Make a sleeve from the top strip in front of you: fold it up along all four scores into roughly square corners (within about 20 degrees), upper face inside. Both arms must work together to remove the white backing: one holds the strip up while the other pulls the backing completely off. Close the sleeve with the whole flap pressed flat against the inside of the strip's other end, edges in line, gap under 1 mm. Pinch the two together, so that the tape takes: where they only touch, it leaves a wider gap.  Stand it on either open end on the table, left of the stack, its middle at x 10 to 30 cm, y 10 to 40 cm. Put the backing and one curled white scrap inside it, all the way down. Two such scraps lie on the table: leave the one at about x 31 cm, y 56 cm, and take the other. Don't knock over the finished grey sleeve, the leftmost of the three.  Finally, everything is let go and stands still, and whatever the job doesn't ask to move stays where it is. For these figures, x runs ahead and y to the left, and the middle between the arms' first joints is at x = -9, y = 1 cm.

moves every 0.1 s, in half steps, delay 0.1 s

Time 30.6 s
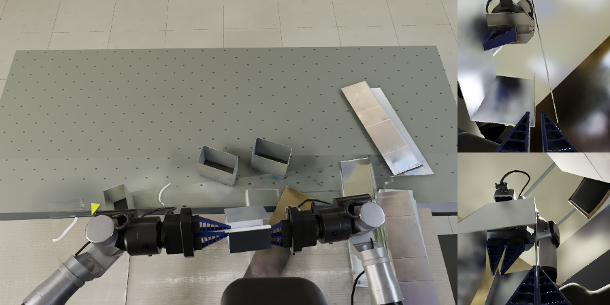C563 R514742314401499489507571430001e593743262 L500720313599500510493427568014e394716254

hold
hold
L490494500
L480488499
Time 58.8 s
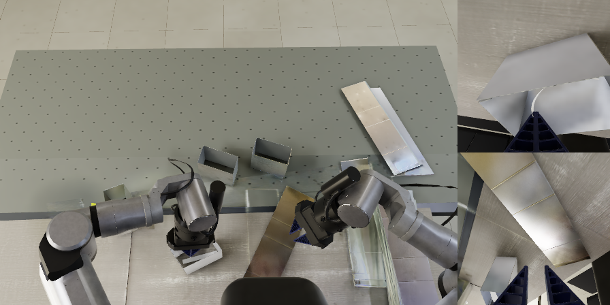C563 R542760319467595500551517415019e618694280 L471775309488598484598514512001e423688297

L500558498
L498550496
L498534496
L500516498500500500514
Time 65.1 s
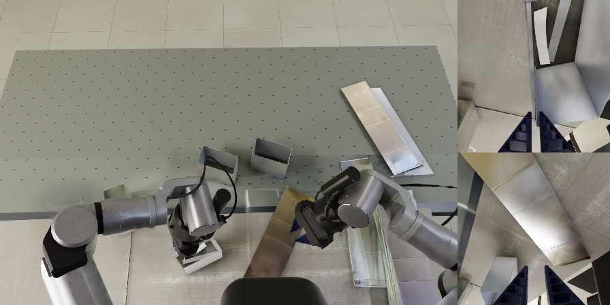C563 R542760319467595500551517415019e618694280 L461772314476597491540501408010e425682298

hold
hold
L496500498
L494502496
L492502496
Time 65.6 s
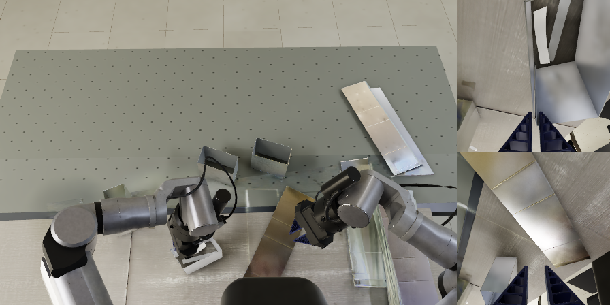C563 R542760319467595500551517415019e618694280 L461772314476597491540501408009e425682298

L492502496
L494502498500500500491
L496502500500500500491
L498502500500498500495
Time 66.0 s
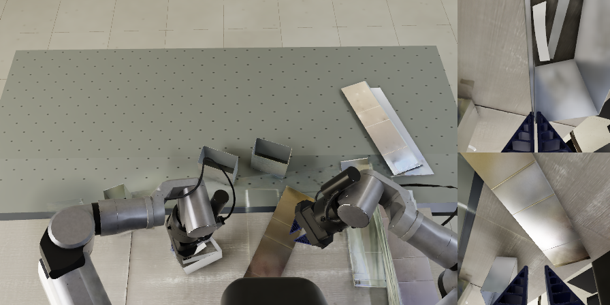C563 R542760319467595500551517415019e618694280 L460772313476597491540501408005e424681298

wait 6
R472510497496510510500
R446518491491522518500
R435524487487526521500
R435524485489524521500
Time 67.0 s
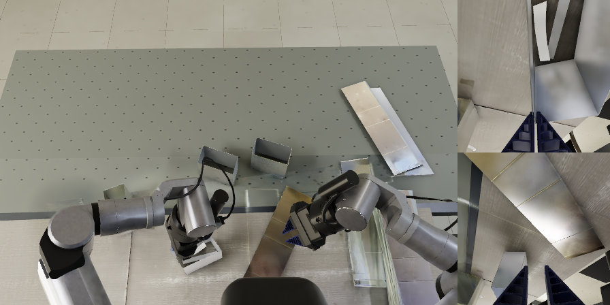C563 R534762318458591500537517409019e617698279 L460772313476597491540501408005e424681298

R437526485489524521500
R435524485489524521500
R435524485489526521500
R435524483489524521500
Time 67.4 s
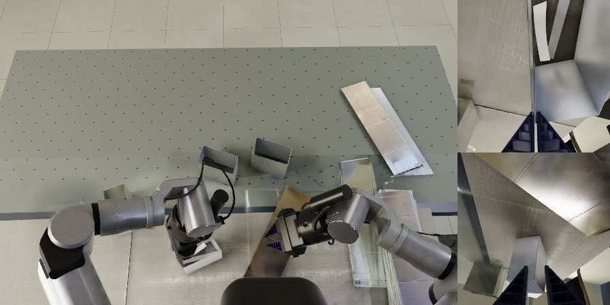C563 R520767317444583503516515402019e616705278 L460772313476597491540501408005e424681298

R435526483487524521500
R435524485487526521500
R435522483489524521500
R433522483489524521500e477566475
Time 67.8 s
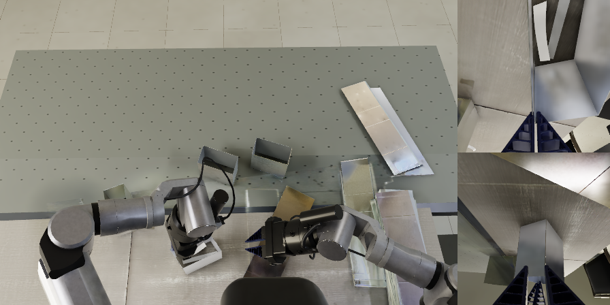C563 R507771315433574509495507400019e614715275 L460772313476597491540501408005e424681298

R437522485489522519500e473568475
R447516487491518516500
R466510492496512510500
R472506495498504506500
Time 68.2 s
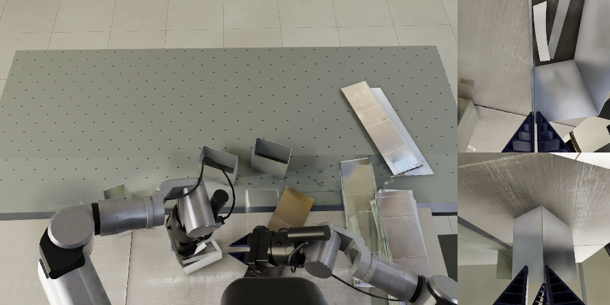C563 R497775313428567514482501402019e609725271 L460772313476597491540501408005e424681298

R474504501
R482502503
R486502501
R484504501
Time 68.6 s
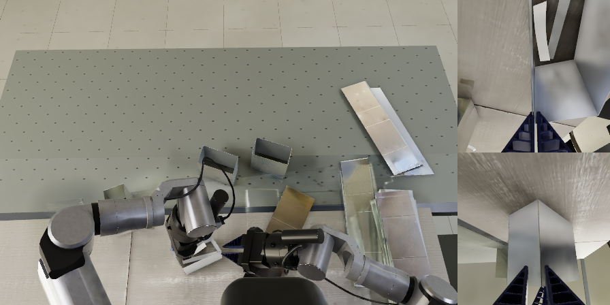C563 R494776313427567514481500402019e607727272 L460772313476597491540501408005e424681298

R482504501
R490502502 L502502502
R496500500 L506502502
L508502504
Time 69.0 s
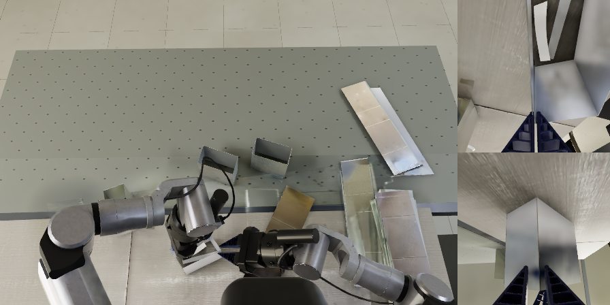C563 R492776314427567514481500402019e605728272 L460772314476597490541501409005e424682298

L512502507
L514502507
L514502507
L512502505
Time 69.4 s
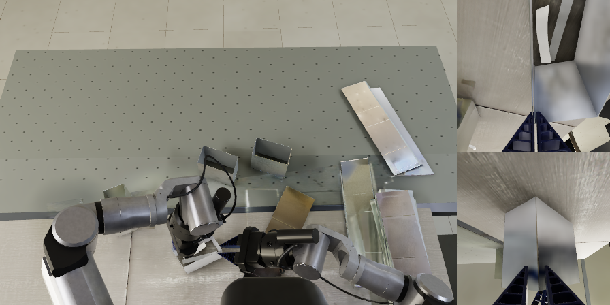C563 R492776314427567514481500402019e605728272 L461772314475596490541501409005e426682299

L510502502
L508502502
L508502502
L508502502
L508502502
L508502502
L508502502
L508502502
L508502502
L508502502
L508502502
L508502502
R498500500 L508502502
R496500500 L508502502
R494500498 L508502502
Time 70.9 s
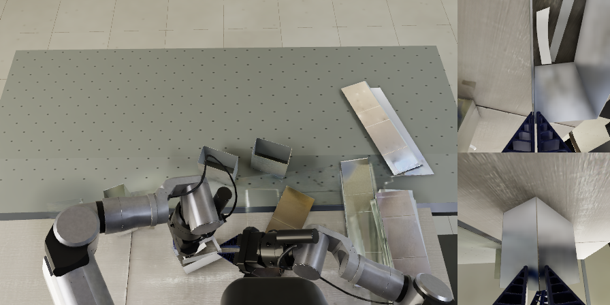C563 R491776313427567514481500402019e605729273 L461772315475596490541501409005e426682299

R494500498 L508502500
R496500498 L508502500
L508502500
L508502500500502498514
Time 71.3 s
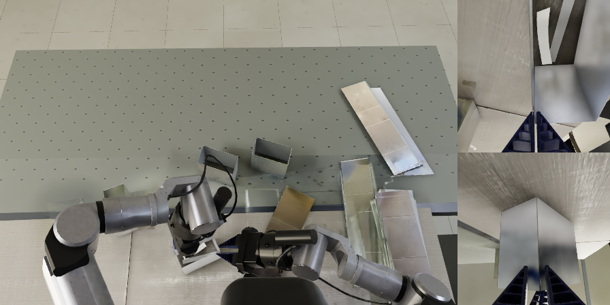C563 R490776313427567514481500402020e604729273 L461772315475596490541501409005e426682299

L508502500500502498508
L508500500500502498505
hold
hold
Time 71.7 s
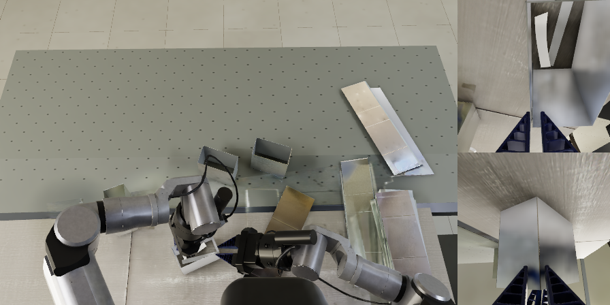C563 R490776313427566514481500402020e606728272 L462772315476597490540501408013e426682299

hold
R526494497 L502486502
R550484494 L504472502
R556482495 L506462504500500498506
R544482494 L504464504500500498506
R536486494 L502470504
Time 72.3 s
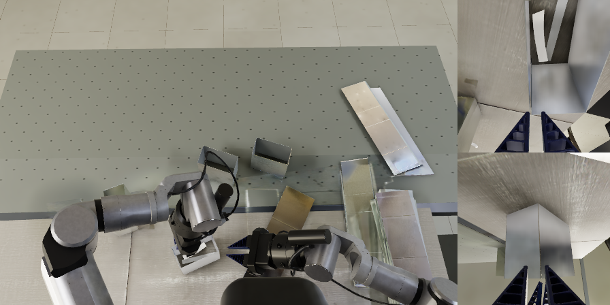C563 R500773312427567514482500402020e612724269 L462766315477597489540500408018e426679298

R520492497 L502482502
R516494497 L500482502502500500512e504478498
R518492497 L500480502502500500512e504474498
R520494499 L500480504502500502507
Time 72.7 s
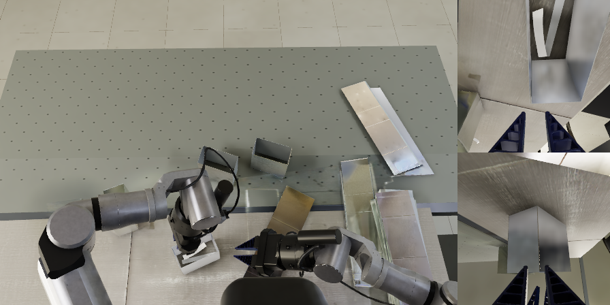C563 R504771311427567514482500402020e615720267 L463763315477597490540500408029e426676298

R516494499 L500486500
R514494499 L500488500
R514494499e507500488 L500486502
R512494499e507500488 L500484502
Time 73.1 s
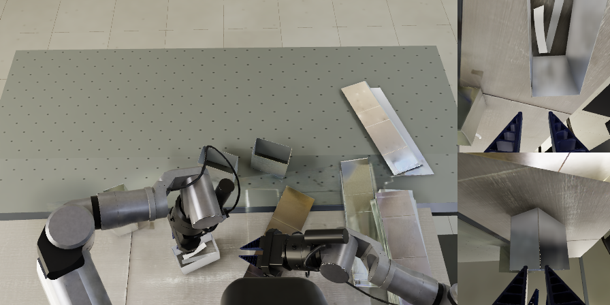C563 R507770311427567514482500402020e618718266 L463760315476597490540501408029e427674298

R512496497 L500486502
R508498498 L500492502e502484496
L500496502e502486498
hold
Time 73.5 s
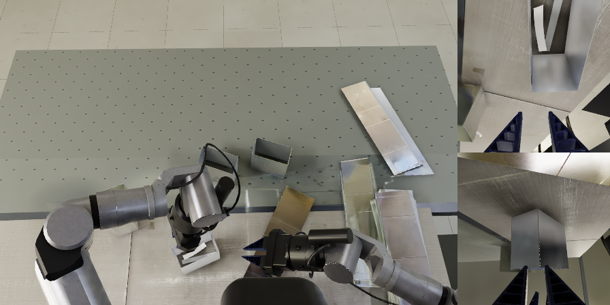C563 R508770310427567514482500402020e619718264 L463759315476597490540501408029e427672298

hold
hold
hold
hold
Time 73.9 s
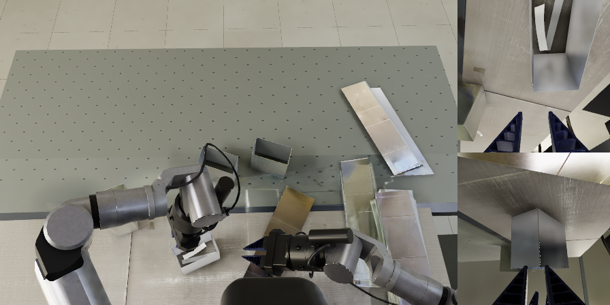C563 R508770310427567514481500402020e619718264 L463759315476597490540501408029e427672297

hold
hold
hold
hold
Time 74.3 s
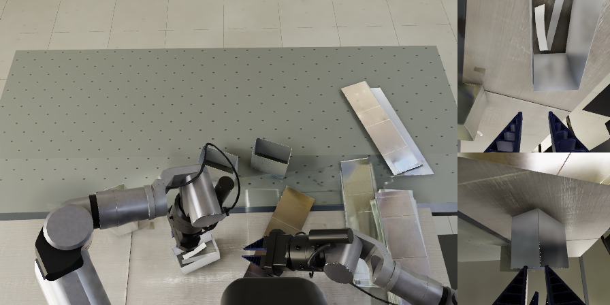C563 R508770310427567514481500402020e619718264 L463759315476597490540501408029e427672297

hold
hold
hold
hold
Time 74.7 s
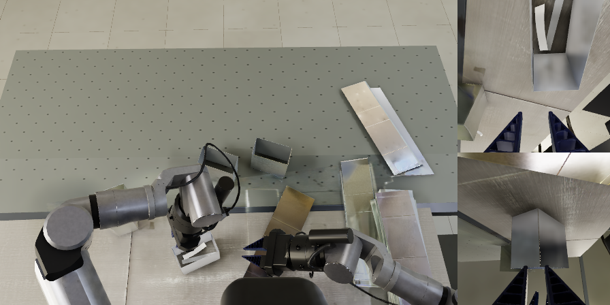C563 R508770310427567514481500402020e619718264 L463759315476597490540501408029e427672297

done
